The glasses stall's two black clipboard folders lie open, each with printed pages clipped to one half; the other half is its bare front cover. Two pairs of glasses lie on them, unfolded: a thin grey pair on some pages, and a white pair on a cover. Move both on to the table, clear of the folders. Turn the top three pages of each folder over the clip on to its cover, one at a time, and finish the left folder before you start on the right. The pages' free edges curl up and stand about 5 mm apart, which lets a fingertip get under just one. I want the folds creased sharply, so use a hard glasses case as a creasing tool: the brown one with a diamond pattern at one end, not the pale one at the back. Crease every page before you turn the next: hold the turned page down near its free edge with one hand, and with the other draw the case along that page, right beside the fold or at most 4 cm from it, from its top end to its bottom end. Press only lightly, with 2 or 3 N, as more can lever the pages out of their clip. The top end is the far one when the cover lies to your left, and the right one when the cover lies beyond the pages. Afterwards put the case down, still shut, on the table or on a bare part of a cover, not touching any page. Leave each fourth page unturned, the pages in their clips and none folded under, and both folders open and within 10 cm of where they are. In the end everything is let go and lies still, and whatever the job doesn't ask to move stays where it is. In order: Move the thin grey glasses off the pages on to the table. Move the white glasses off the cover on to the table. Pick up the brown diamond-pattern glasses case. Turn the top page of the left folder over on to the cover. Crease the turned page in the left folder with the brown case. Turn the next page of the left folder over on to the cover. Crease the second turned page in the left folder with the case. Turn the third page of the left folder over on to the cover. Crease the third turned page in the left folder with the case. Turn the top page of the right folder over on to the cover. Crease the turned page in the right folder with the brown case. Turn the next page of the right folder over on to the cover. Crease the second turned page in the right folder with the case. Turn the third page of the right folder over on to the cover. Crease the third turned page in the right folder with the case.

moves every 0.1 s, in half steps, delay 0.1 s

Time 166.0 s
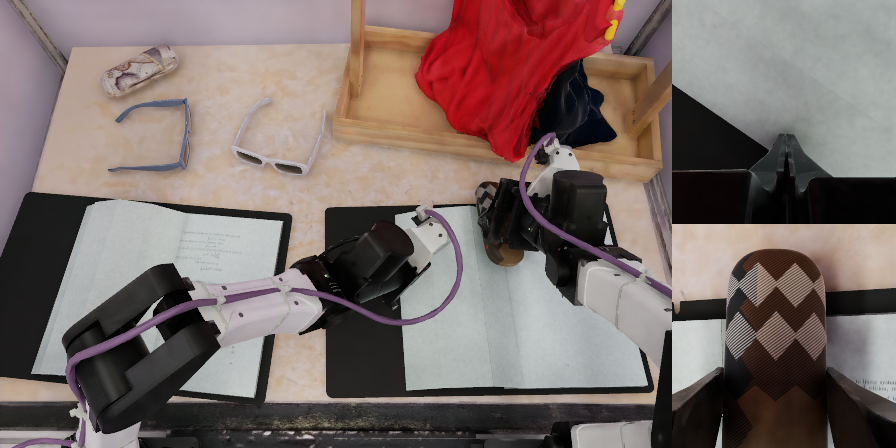C566 R559699341484567573597526497061 L522706321563564543556500417000

R499490510506498500490 L490538491498504504500
R502494506 L488532491498504506500
L487532489496504506500
L485532489496504508500
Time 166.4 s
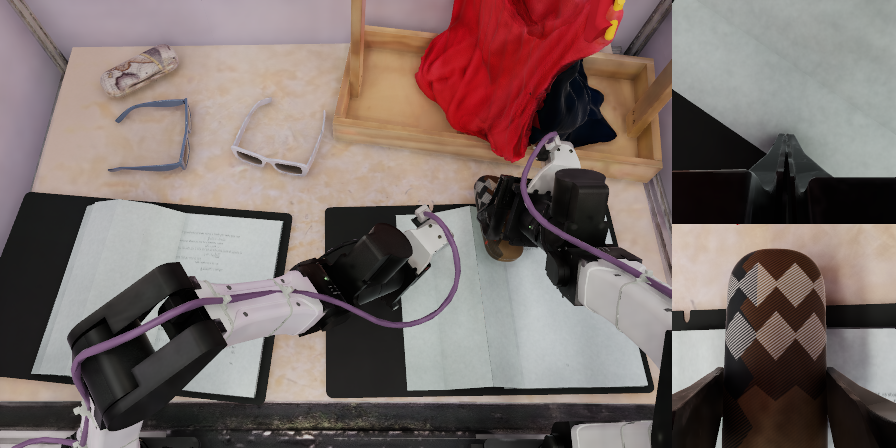C566 R559697343483564575596526499061 L522707321565563543556500417000

L485532489496504508500
L485532489496504508500
L485532489496504508500
L485532489493502510500
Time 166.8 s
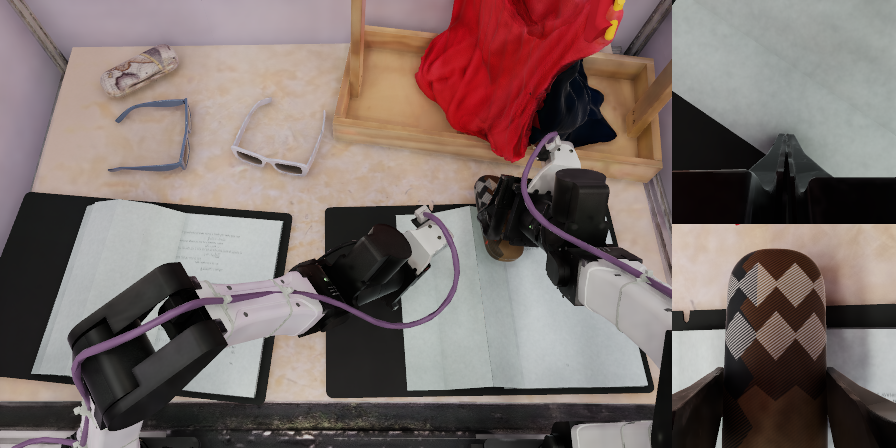C566 R559697343483564575596526500061 L523707321566562543555500417000

L483532489493502510500
L483532489491500510500
L483532489491500510500
R500510500 L483532489491500512500
R502522500 L483532489491500512500
R504530500 L483532489491500512500
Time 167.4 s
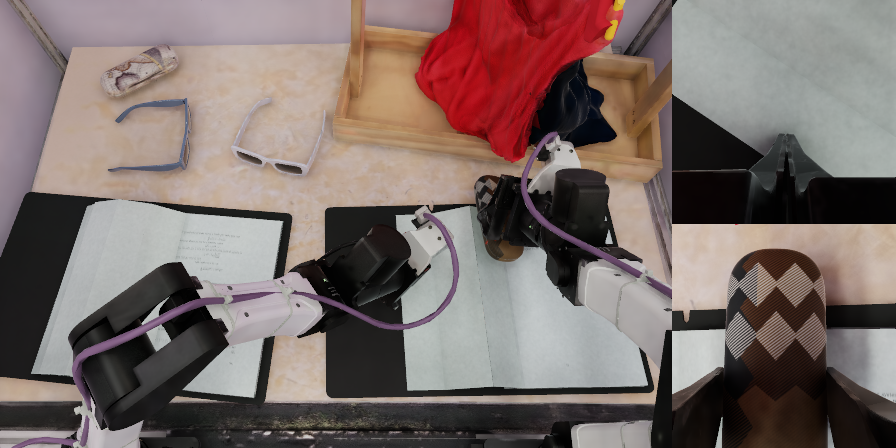C566 R559698343483564575596526500061 L523707321566561543555500416000

R508536500500504500490 L483532489491500512500
R508536496 L481532489491500512500
R505540490 L481532489491500512500
R501542478 L481532489491500512500
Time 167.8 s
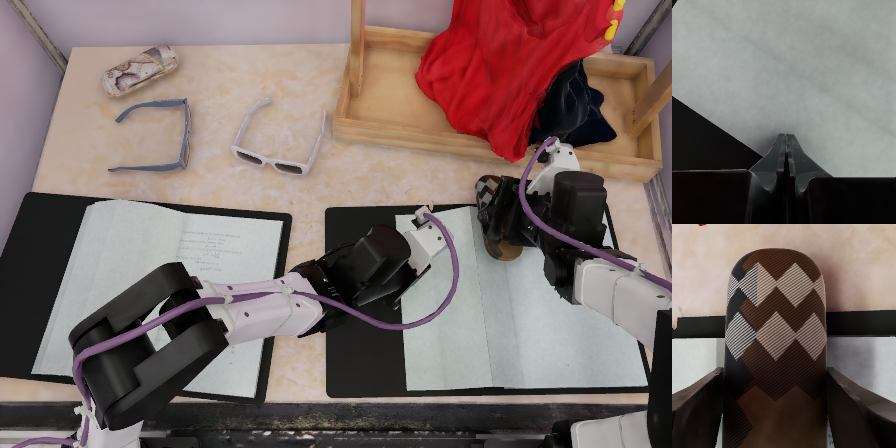C566 R560700345484562576596526499061 L523707321566561543555500416000

R496544468494502500490 L481532487491500512500
R495546450490502499490 L481532487491500512500
R495546436486502499490 L481532487491500512500
R496546416480504501490 L481532489491500512500
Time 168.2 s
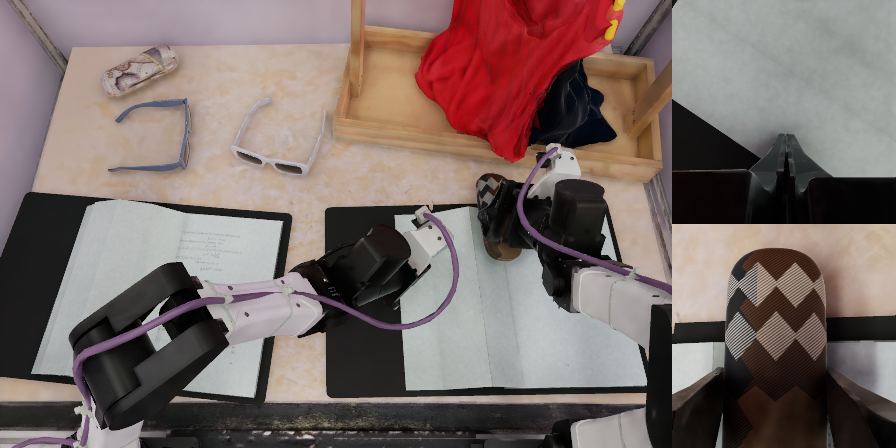C566 R560701345484558580597526500061 L523707321566561543555500416000

R494548396476504501490 L481530489491500512500
R490554385474502501490 L481532487491500512500
R488556385472502501490 L481532487491500512500
R486558385472502503490 L481532487491500512500
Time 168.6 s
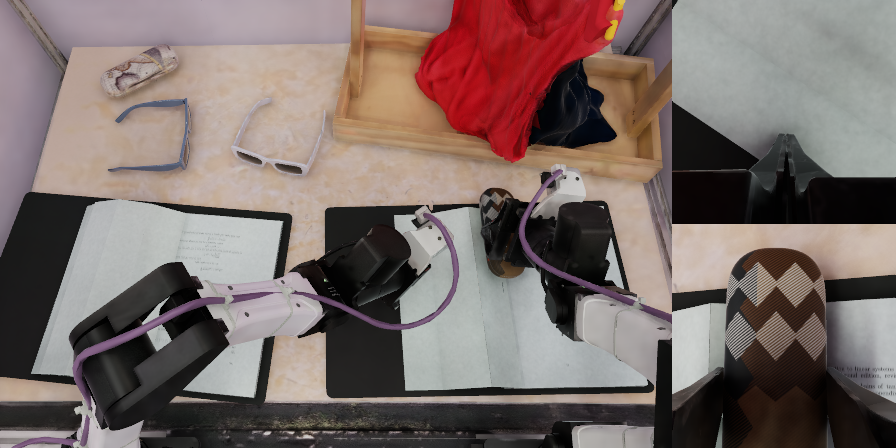C566 R561701337486557581597525499061 L523707321566561543555500416000

R484560383470502502490 L481530489491500512500
R482562379462498502490 L481530487491500512500
R482562377456496504490 L481532487491500512500
R481568373446494503490 L481532489491500512500
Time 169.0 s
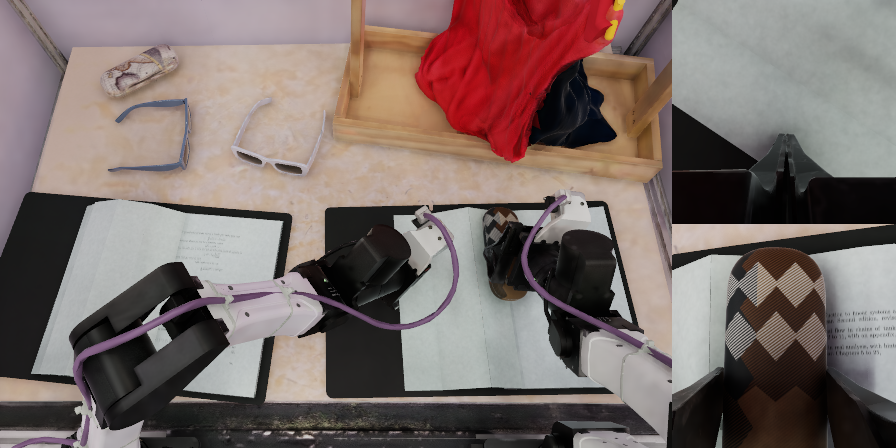C566 R560701327487557581597525498061 L523707321566561543555500416000

R479572367442490505490 L481532487491500512500
R475566362438488505490 L481530487491500512500
R474560356434486505490 L481530487491500512500
R472552348430482504490 L479532487491500512500
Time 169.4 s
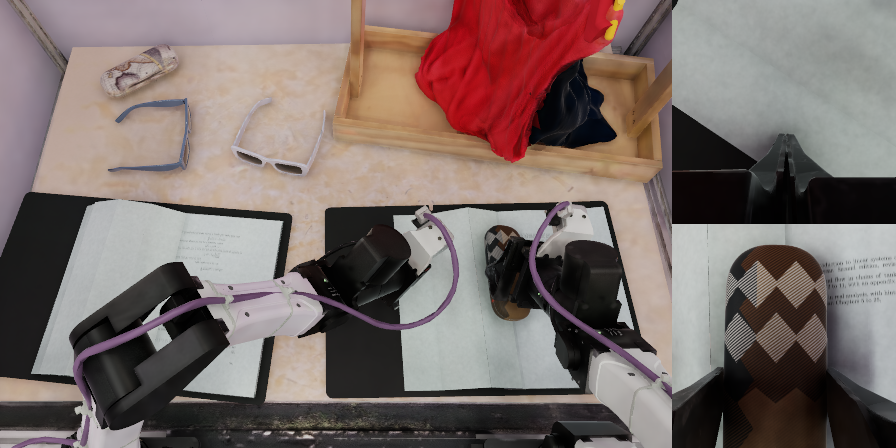C566 R560701318486566574597525496061 L523707321567561543555500416000

R470544344428480504490 L479530487491500512500
R470542344428480504490 L479532487491500512500
R474546344430480506490 L479530489491500512500
R478550347432482506490 L481530487491500512500
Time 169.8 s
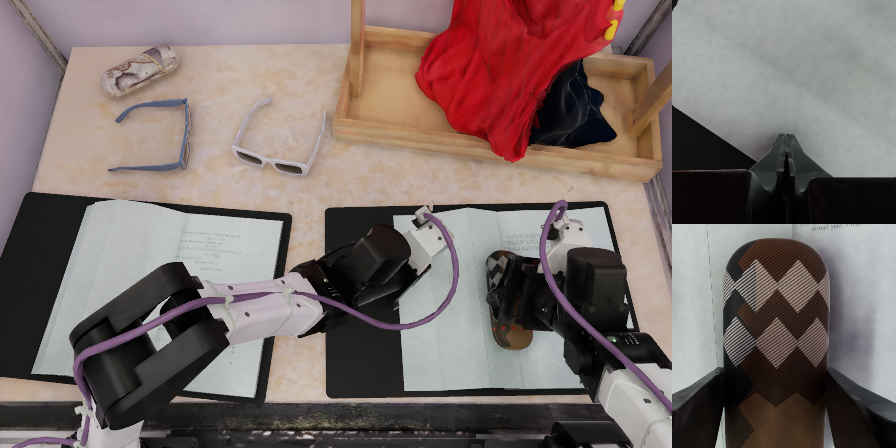C566 R559701308483576563597524496061 L523707321567561543555500416000

R480550347432484506490 L481530489491500512500
R481548363438488507490 L479530489491500512500
R483552359442490505490 L479530489491500512500
R486556355446490505490 L479530489491500512500
